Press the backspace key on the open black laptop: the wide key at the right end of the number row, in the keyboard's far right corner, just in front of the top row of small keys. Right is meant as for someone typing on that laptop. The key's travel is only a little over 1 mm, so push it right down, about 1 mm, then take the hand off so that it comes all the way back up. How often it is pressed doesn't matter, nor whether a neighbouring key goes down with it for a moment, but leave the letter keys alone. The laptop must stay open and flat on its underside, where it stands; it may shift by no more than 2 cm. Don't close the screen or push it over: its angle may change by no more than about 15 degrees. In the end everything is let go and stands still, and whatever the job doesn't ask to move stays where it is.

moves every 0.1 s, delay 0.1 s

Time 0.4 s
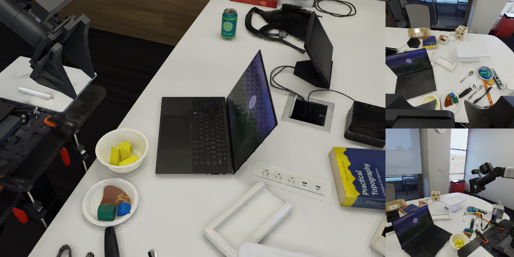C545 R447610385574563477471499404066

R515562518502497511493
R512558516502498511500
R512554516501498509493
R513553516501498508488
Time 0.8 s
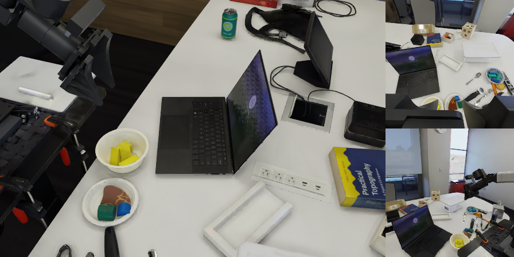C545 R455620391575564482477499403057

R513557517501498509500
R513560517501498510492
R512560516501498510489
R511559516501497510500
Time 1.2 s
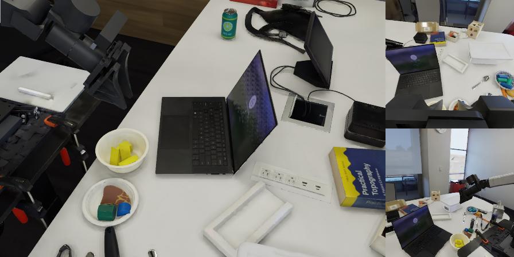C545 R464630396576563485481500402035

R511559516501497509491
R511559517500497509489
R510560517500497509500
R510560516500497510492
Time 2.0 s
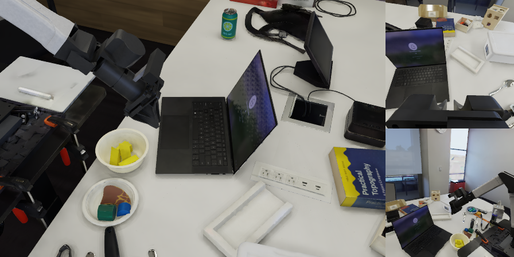C545 R478657406572569492490500401016

R524540515500496503500
R522543515500495504496
R521545516500495505500
R519543515500495505500
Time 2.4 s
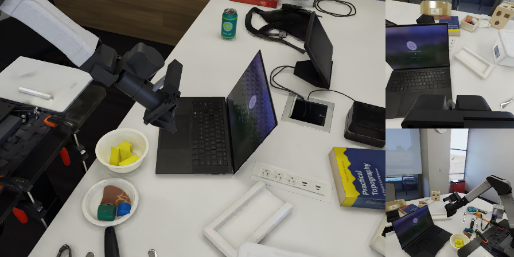C545 R489668410572569495493500400000

R519543515500494504500
R521543515500494504500
R516538513500494504500
R515540513500494504500
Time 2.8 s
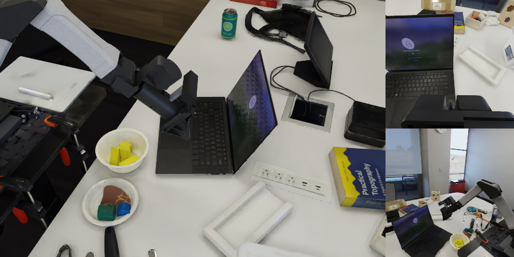C545 R498678413572570497496500400000

R516541513500493504500
R511535510500494504500
R508535510500494504500
R508534510500494504500
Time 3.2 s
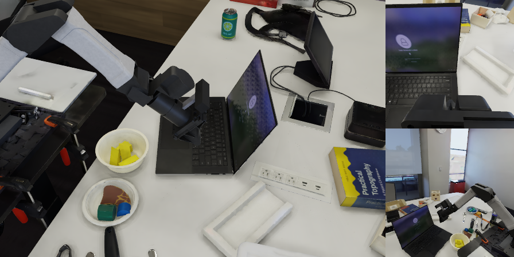C545 R505685415572570500499500400000

R507532509500494504500
R503533509500495505500
R500532508499495506500
R499531508499496506500
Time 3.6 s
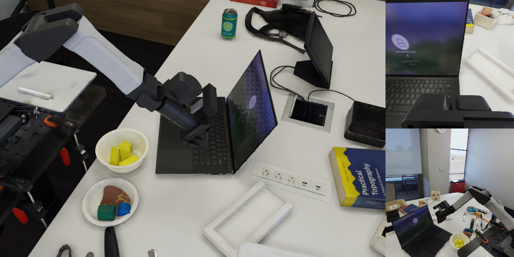C545 R510689416572569502502501400000

R496529507499496506500
R495528507500496505500
R494528506500496505500
R495529506500497506500
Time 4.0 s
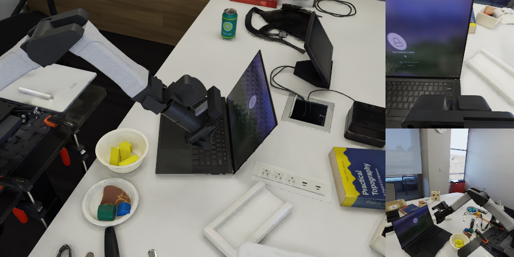C545 R512691417572569502503500400000

R494528506499497506500
R494527505499497505500
R493527505499497505500
R492527505499497506500
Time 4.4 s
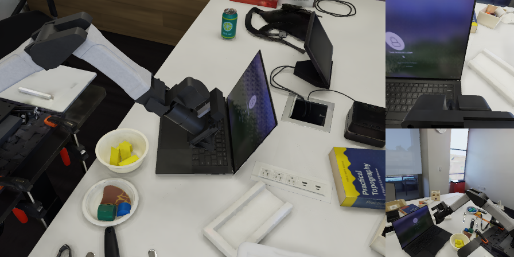C545 R514693417572569503503501400000

R491525505499497506500
R490524505499497505500
R489523505500497505500
R489523505500497505500
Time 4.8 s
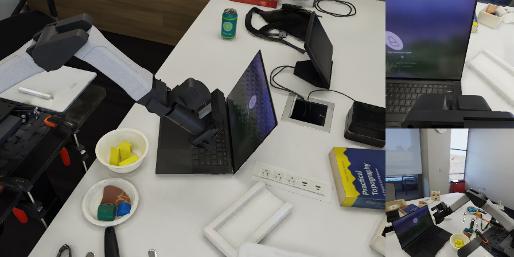C545 R515693417572569503503500400000

R489523505500497505500
R490521504499498505500
R492515503499499504500
R496506502
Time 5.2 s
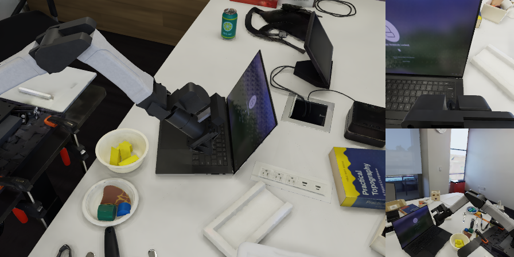C545 R513697418570571504505500400000

hold
hold
hold
hold
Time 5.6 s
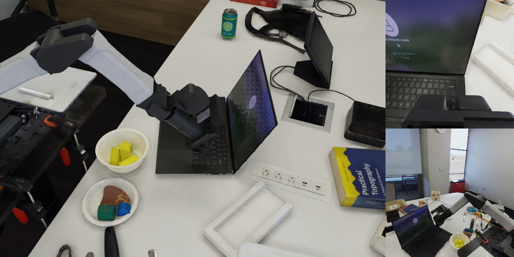C545 R512699419569573504506500400000

R501498499
R501498499
R501498499
R501498499
R501498499
R501498499
R501498500
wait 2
R501498500
R501498500
hold
R503499500
R505499500
R508500501
R509503501
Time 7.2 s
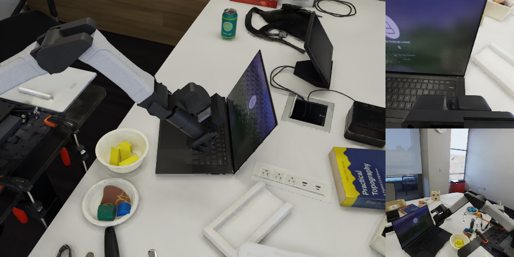C545 R513698419569572504506500400000

R508509501
R506514501
R505515501
R506515501
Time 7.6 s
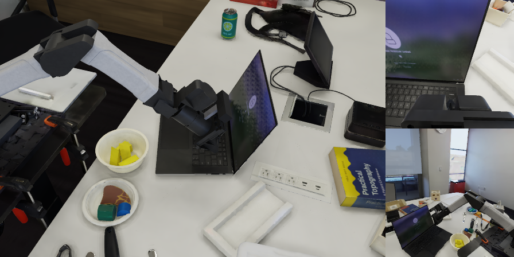C545 R517697419570572504506500400000

R508513501
R508513502
R507514501
R506515501
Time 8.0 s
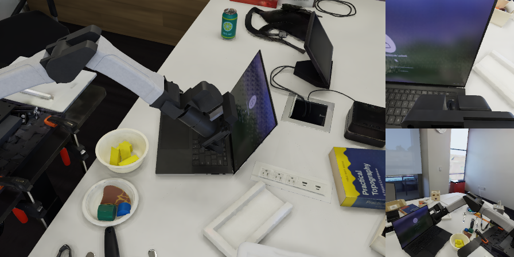C545 R521698419570572504506500400000

R503517501
R501518501
R497519501
R494520501
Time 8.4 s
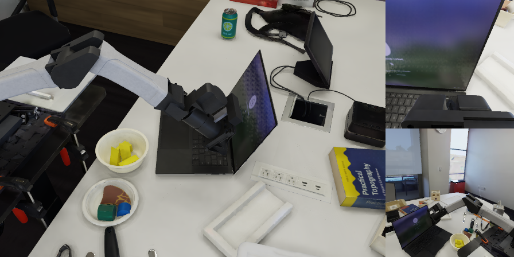C545 R524699419570571504506500400000

R493520501
R492521501
R490523501
R487527500500500503500
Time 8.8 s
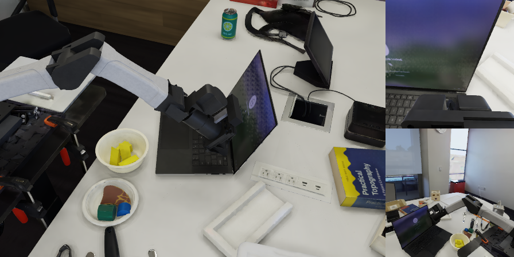C545 R524700419571570504506500400000

R484531500500500504500
R481534500500500506500
R480534500500500506500
R481533500500500505500
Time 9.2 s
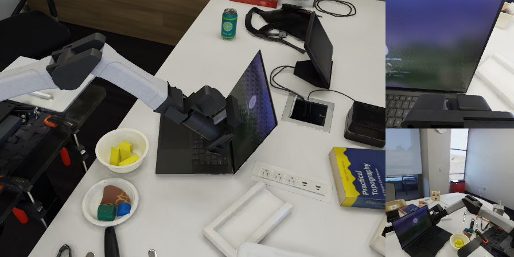C545 R525701419572569504506500400000

R482531500500500505500
R483528500500500506500
R484526500500500506500
R485524500500500505500
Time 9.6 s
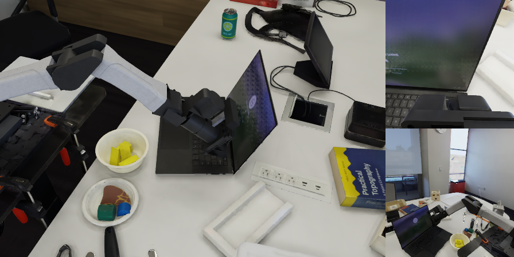C545 R524703419572569504506500400000

R485524500500500505500
R485524500500500505500
R487522501500500505500
R491515501500500503500
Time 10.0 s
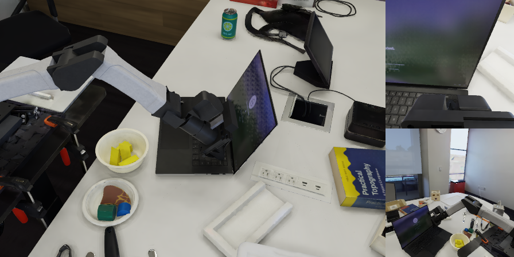C545 R522706419570571504506500400000

R494509501
R494509500
R494498500
R494487501
R488471500500500502520
R483454500500500502520
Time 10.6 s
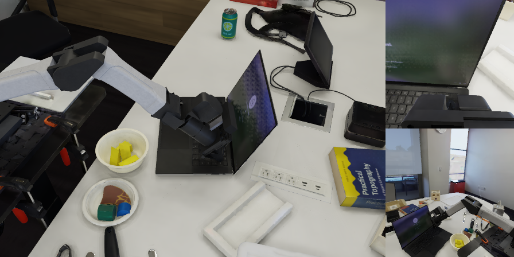C545 R520706419569572504506500400002

R478438500500500500540
R483420500501500494525
R494428500501500493540
R495432500501500491525
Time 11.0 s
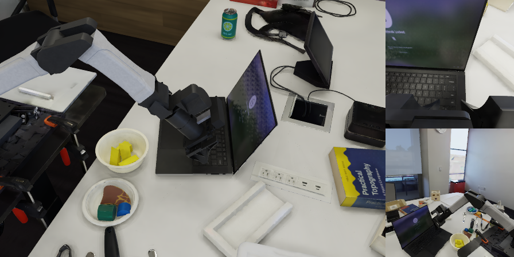C545 R509701418563578504505500400049

R486438500501500493514
R481448499500500495500
R488450500500500494500
R499457500501500493500
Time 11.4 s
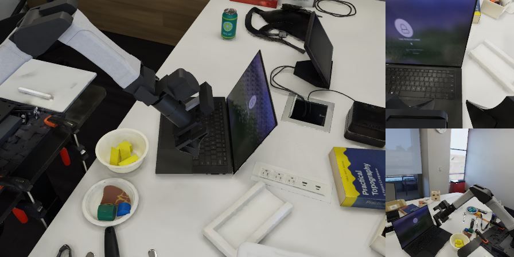C545 R501688418564577504505500400075

R505464501501500493500
R508469501501500493500
R507471501500500494500
R508470501500500494500
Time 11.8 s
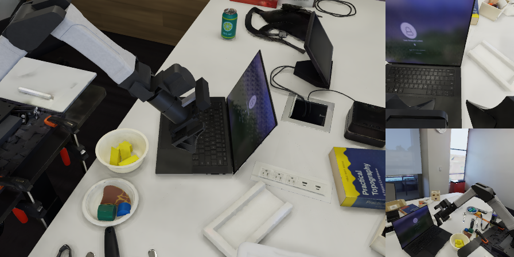C545 R500685418564576504505500400075

R508470501501500493500
R508472501501500494500
R506480501500500496500
R503491501
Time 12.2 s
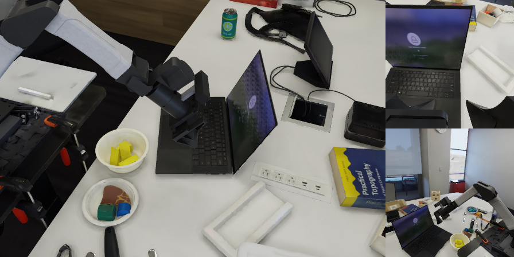C545 R502679418568573504505500400075

hold
hold
hold
hold
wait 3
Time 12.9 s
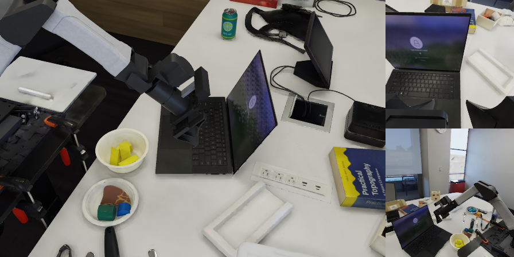C545 R502677418569573504506500400075

hold
hold
hold
hold
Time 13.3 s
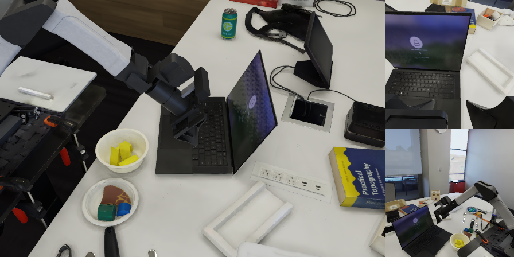C545 R502677418569573504506500400075

hold
hold
hold
hold
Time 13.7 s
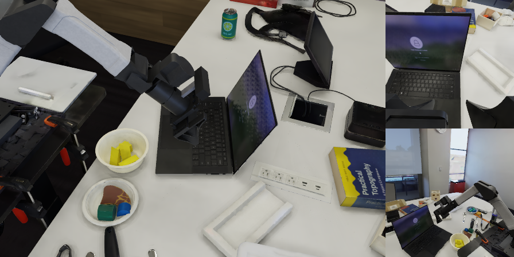C545 R502677418569573504506500400075

done
